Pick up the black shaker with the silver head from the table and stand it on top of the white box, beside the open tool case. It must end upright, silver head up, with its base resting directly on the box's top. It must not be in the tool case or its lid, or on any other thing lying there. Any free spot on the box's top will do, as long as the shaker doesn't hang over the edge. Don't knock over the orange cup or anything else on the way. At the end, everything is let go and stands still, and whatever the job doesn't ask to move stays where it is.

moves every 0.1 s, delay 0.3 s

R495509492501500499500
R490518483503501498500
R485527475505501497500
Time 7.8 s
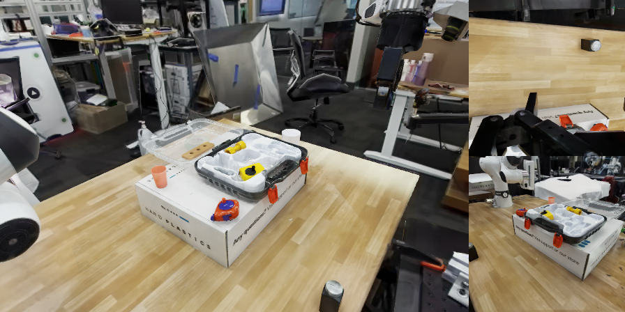C530 R570552379485595473448469420089e646458301

R481532469506502497500
R480532467507503498500
R480531466507503498500
R480530466507503499500
R480530466507503499500
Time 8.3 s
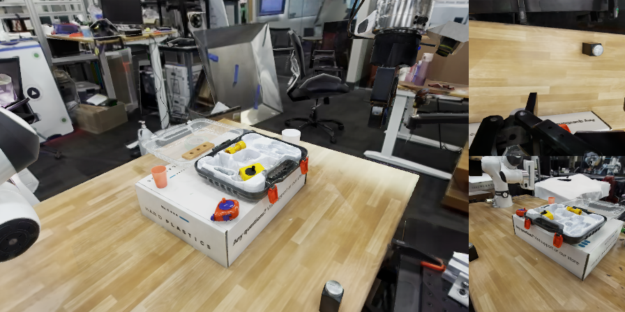C530 R566560373489596475447473419089e645458300

R480530466507504499500
R479530466507504499500
R479530466506504499500
R479531466506503499500
R479532467506503499500
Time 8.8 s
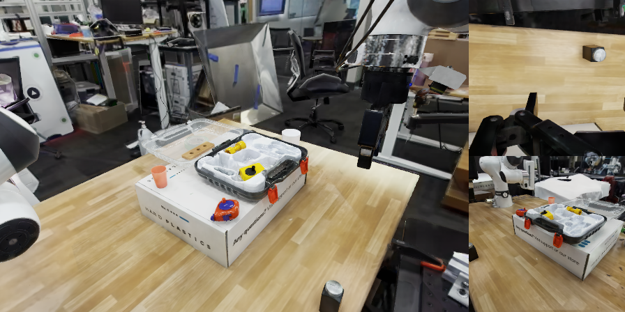C530 R560572361493598483445482419089e645458298

R480534468506503499500
R480536469505504498500
R481538470505504498500
R481539471505504497500
R482541474505503497500
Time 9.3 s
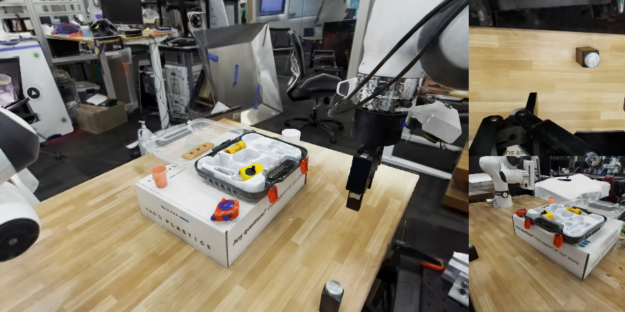C530 R553584349495599491443490418089e641456300

R484540477504503497500
R486537481503503497500
R488532484502503498500
R490524489502503498500
R491519492
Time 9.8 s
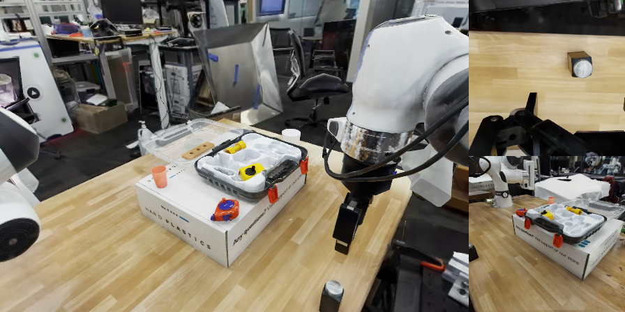C530 R548597339498600498441497419089e628452305

R491516495
R491514497
R492513499
R493512499
R493511499
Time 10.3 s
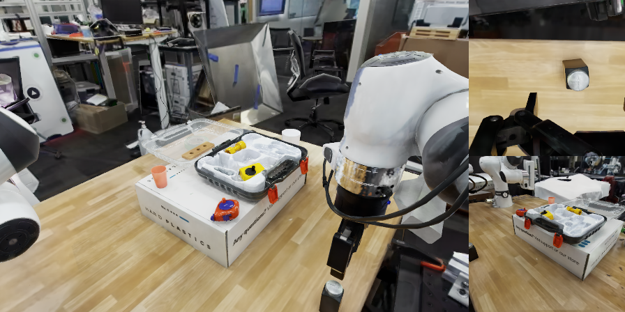C530 R547606336501600500440500420089e614451310

R493511499
R493509500
R494506500
R494504501
R495502502
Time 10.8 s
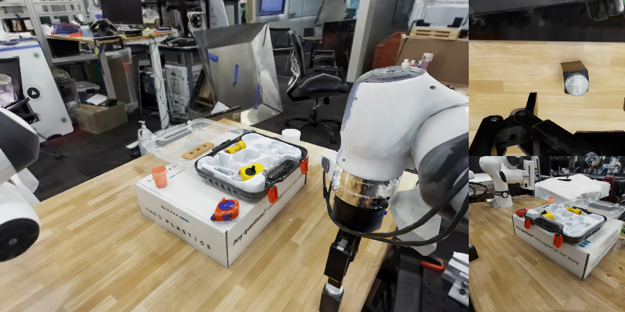C530 R546610335501600500440500420089e608452312

R495500502
R495500502
R495499502
R496500502
R498500501
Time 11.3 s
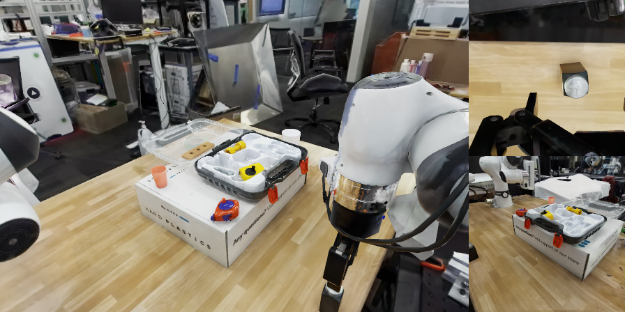C530 R546611334501600499440500420089e605452313

R499501501
hold
hold
hold
hold
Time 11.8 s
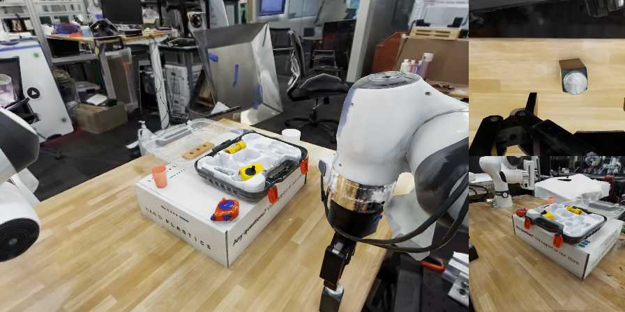C530 R545611335500600500439500421089e605452314

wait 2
R500512499500498500500
R499525498500496500500
R500539498499495500500
R501550497499494499500
R501541498498497499500
R501538500498497498500
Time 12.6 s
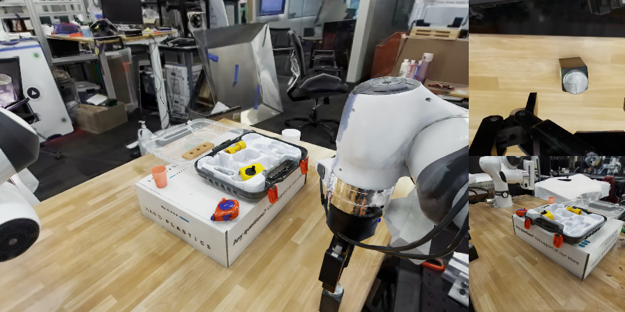C530 R544614335499600501441501419089e600453316

R498533501499497498500
R497526501
R498521501
R499514502501498499460
R499508503501499500460
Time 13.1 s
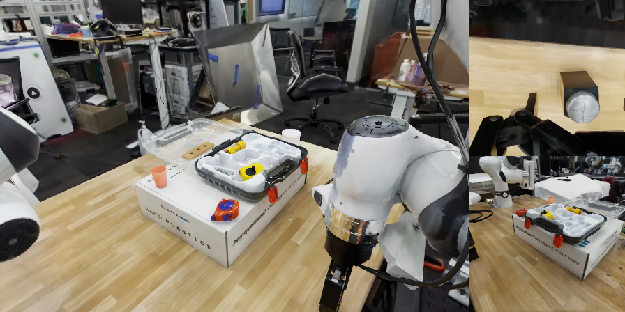C530 R545627334500600499445499416089e582460325

R499503503501499500460
R500500503501499500460
R500499503501499500460
R501499503501499500460
R501499502501499500460
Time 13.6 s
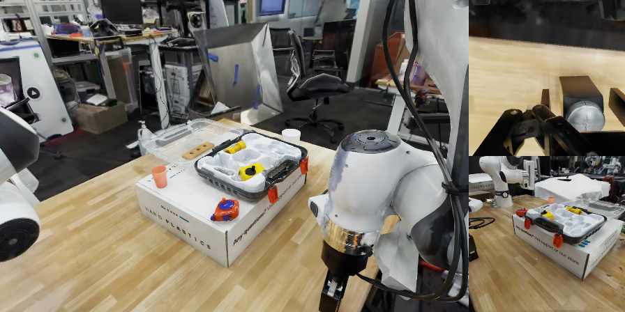C530 R544631333500600499446499416060e575464326

R501499502501499500465
R501499501501499500465
R501499501500500500465
hold
hold
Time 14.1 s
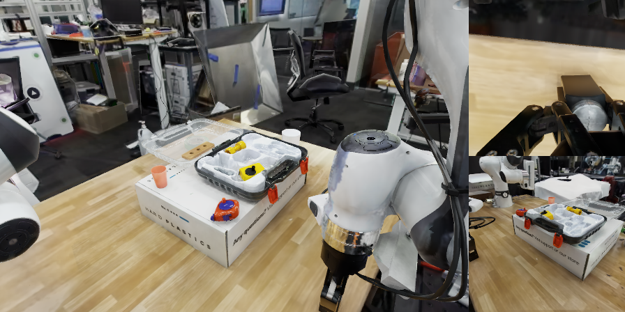C530 R544631334500600500447500415035e575464326

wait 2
R501484500
R501469500
R499447502
R499429505
R502439507e583467449
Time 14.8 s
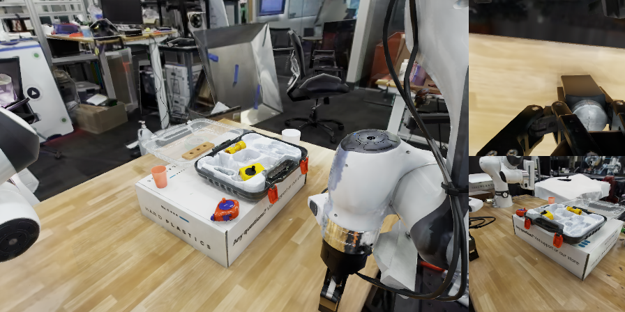C530 R544631334500600499446499416035e577463325

R506453505503498499490e564477454
R509471501502498499490
R510486499
R510495499
R507498498
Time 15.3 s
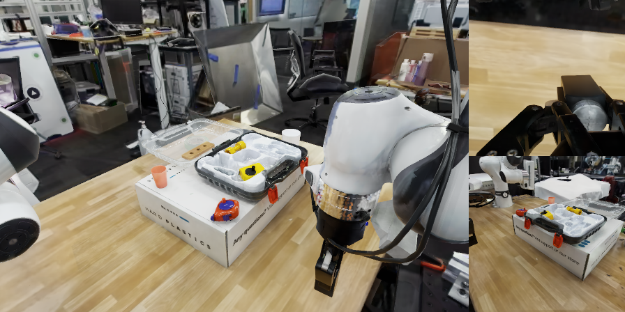C530 R541615335499600499446499416035e596454318

R505498498
R502497498
R501497499
R500498500
hold
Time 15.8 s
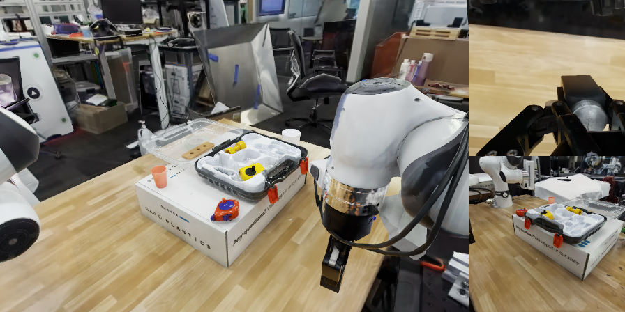C530 R543613335500600499447500415035e600453315

hold
hold
hold
hold
R490487507
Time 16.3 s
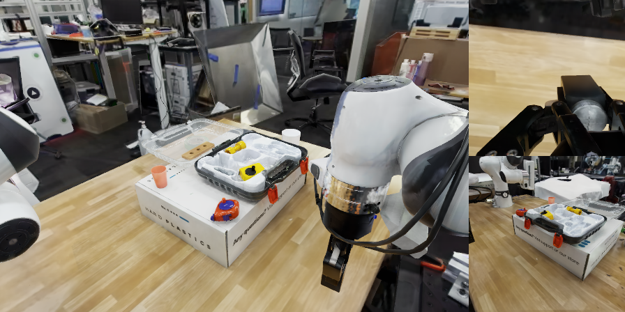C530 R543612335500600500447500415035e602452313

R481475514
R467459525
R457449533
R451447538
R448449541
R452460539
R456470537
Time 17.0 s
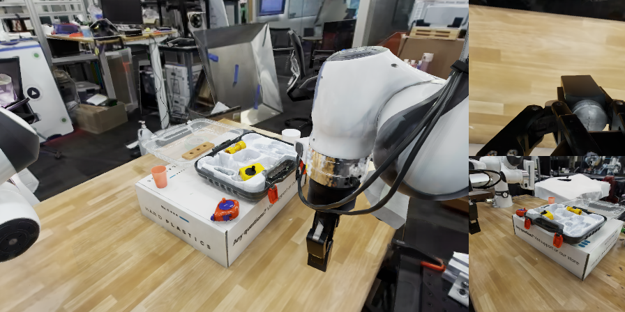C530 R535602341501600500447500415035e607452311

R460478535
R470490526
R468495527
R466497529
R461496534
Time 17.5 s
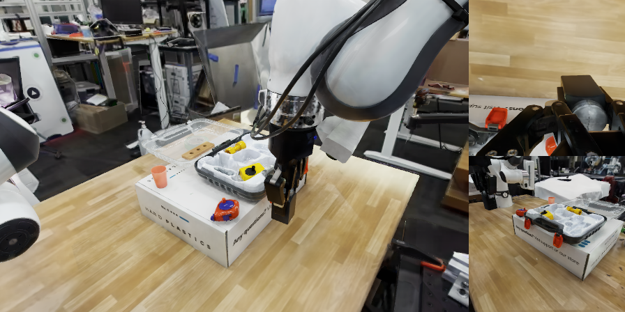C530 R520585352499600500447499415035e608452311

R467498529
R465501531
R463504533
R458504537
R465507531
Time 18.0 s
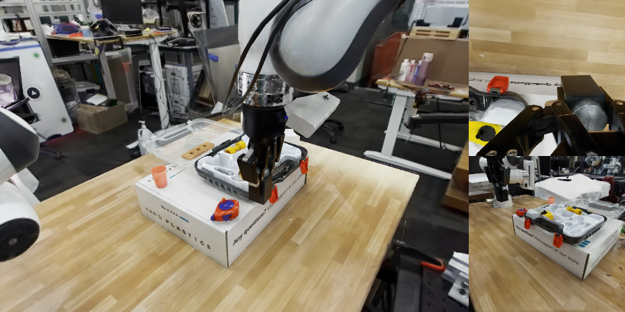C530 R510580360499600500447499415035e602453317

R464509533
R462511534
R458511538
R465512532
R464516533
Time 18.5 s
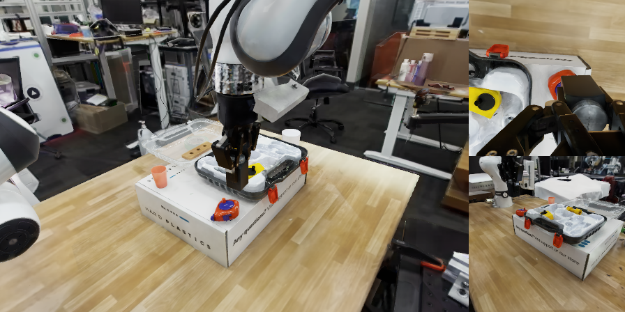C530 R498578368498600499447498415035e594455324

R462519535
R458520538
R466519532
R467529531
R469537530502501498490
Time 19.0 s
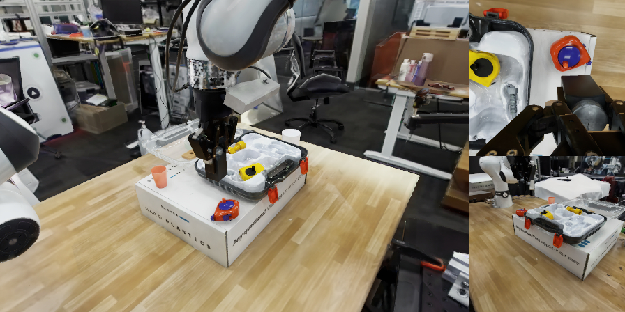C530 R487579377498600499448498415035e585460332

R468543530502501498490
R473539525502501498490
R478541521502502498490
R483540517502502498490
R486539514503501499490
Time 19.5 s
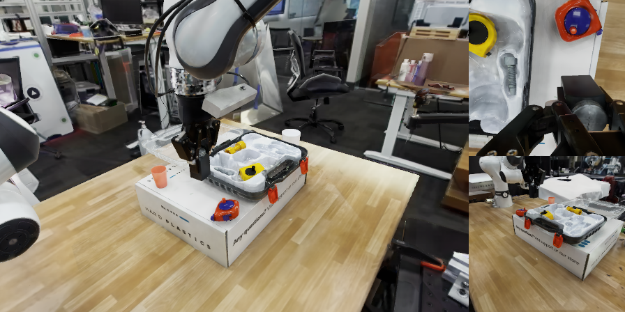C530 R477585385499600498448497415035e576467339

R488536513504501499490
R489533512504501499490
R490529511504502499490
R491526510504502499490
R492525510504502500490
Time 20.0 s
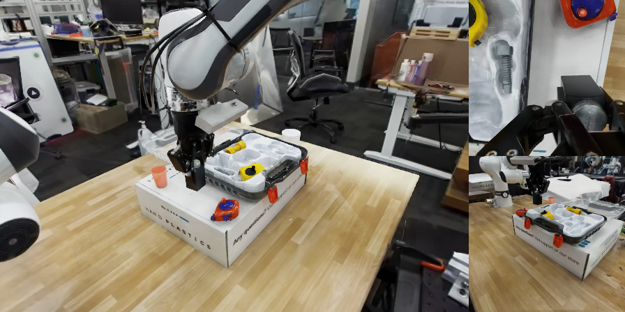C530 R474594388500600496448497415035e570473344

R493525509504502500490
R493526509504502499490
R494525508504502499490
R494523508504502499490
R494520508504502499490
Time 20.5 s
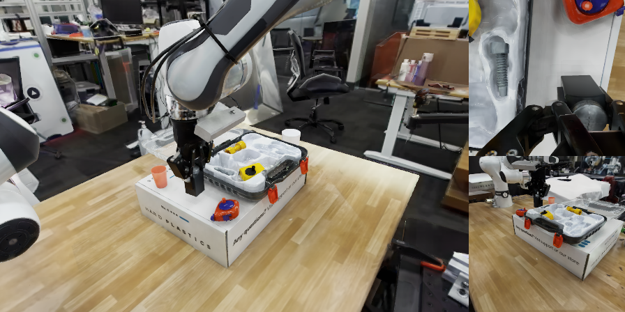C530 R473598388499600496448497415035e568475345

R494517509504502499490
R494516509504502499490
R494515509504502499490
R495516508504502499490
R495515506503502500490
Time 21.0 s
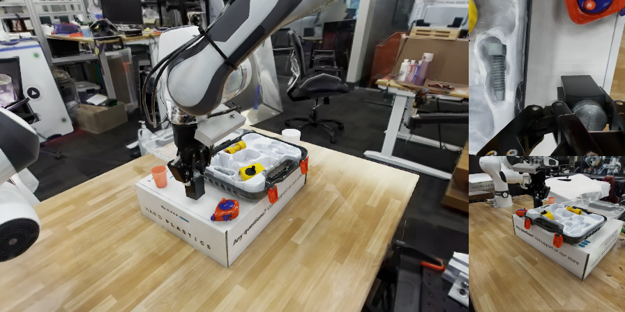C530 R473600388500600496448497414035e567477346

R496511504
R497505503
R499501502
hold
hold
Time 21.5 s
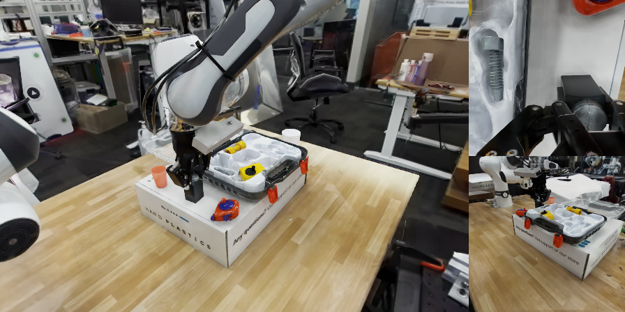C530 R472604390500600499447500415035e565479346

hold
R501501500500500500523
R501501500500500500523
R501501500500500500523
R501500499500500500515
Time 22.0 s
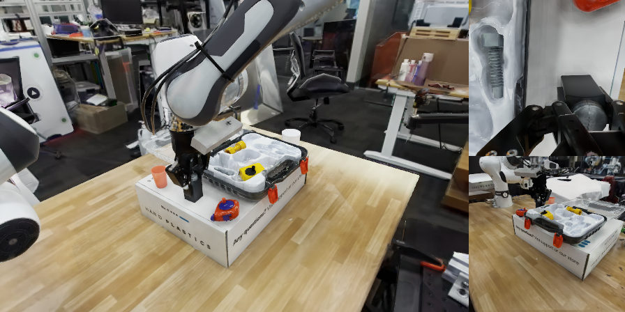C530 R471604390500600500447500415035e565479346

R501497499500500500506
R501496499
R501495499
R501495499
R501495499
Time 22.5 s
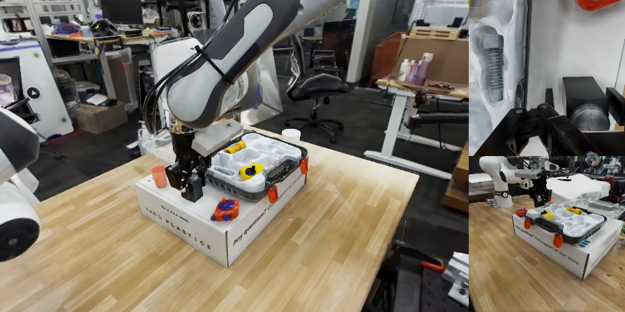C530 R471605391500600500447500415058e565480346

R501496499
R501497498
R502498498
R502484498
R502470498
R503449497499500499517
R503434496499500499517
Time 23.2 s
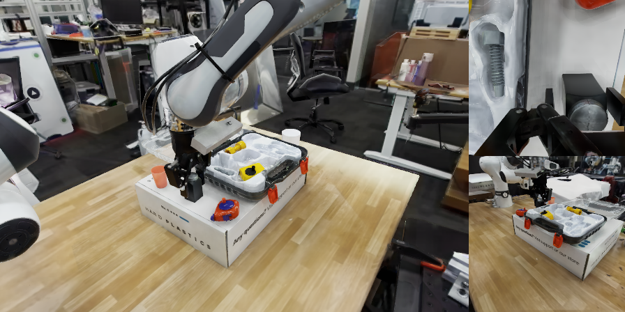C530 R471604391499600500447500415058e565479346

R503430496498500499527
R503432495498500499518
R503456495497500500510
R502479495497500500500
R501497496496500500500
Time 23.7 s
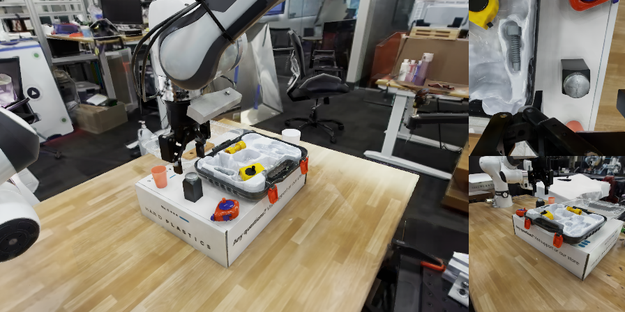C530 R471585392500600502447502415083e570473342

R501506496496499499500
R500507496496499499500
R500506496496499500500
R498505497496499500500
R498503499
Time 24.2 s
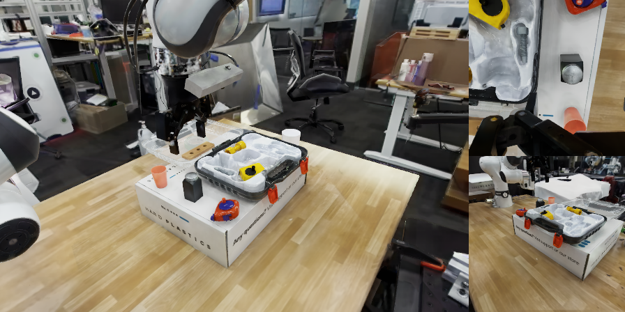C530 R472575391500600503446503416089e574469339

R498501501
R497499502
R497498501
R498499501
hold
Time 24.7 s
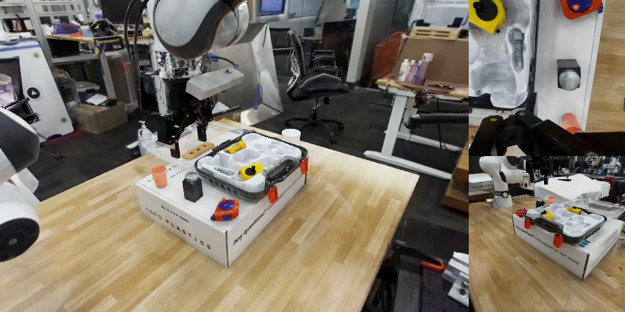C530 R472577390500600500447500415089e573469340

hold
hold
hold
hold
hold
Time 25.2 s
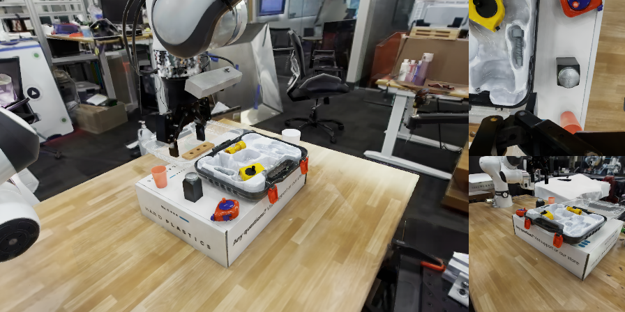C530 R471576390500600499447500415089e573470341

hold
hold
hold
hold
hold
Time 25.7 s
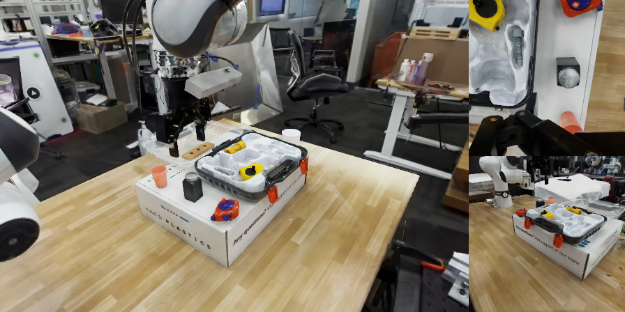C530 R471577390500600499447500415089e573470341

hold
hold
hold
hold
hold
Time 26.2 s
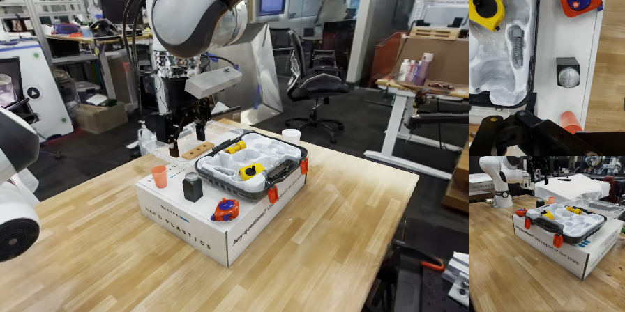C530 R471577390500600499447500415089e573470341

done
